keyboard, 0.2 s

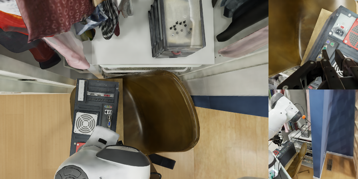R -34 690 -185, 13 99 -8, -92 9 -38, 21. Camera 731, 8 100 2, 100 -8 0

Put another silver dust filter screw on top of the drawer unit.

> a9 f16 s18 k2 q2 x1
